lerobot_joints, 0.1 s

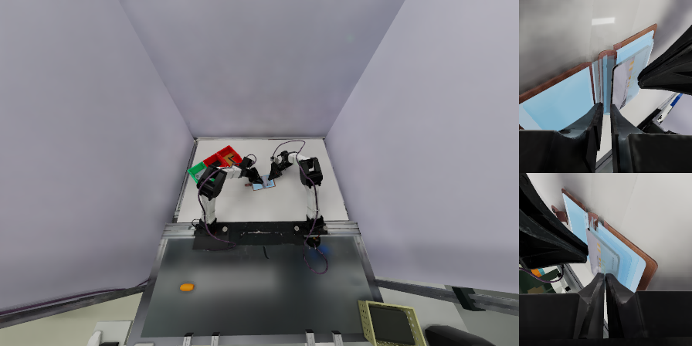R joints 14 133 93 -47 -54 3, 350 -69 26, -18 79 -58, 13 -57 -81, 0. L joints -30 117 67 -8 31 -52, 324 -8 22, 13 -67 -73, 18 -71 69, 10. Camera -162 13 954, 51 -1 -86, -1 -100 0
{"right_j1.pos": 14.3, "right_j2.pos": 133.3, "right_j3.pos": 93.1, "right_j4.pos": -47.4, "right_j5.pos": -54.1, "right_j6.pos": 2.7, "right_grip.pos": 0, "left_j1.pos": -30.1, "left_j2.pos": 117.0, "left_j3.pos": 67.4, "left_j4.pos": -8.4, "left_j5.pos": 31.2, "left_j6.pos": -52.2, "left_grip.pos": 11}

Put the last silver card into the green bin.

{"right_j1.pos": 14.5, "right_j2.pos": 134.9, "right_j3.pos": 91.5, "right_j4.pos": -45.8, "right_j5.pos": -49.3, "right_j6.pos": 1.8, "right_grip.pos": 0, "left_j1.pos": -30.7, "left_j2.pos": 117.8, "left_j3.pos": 68.4, "left_j4.pos": -8.2, "left_j5.pos": 30.6, "left_j6.pos": -52.4, "left_grip.pos": 11}
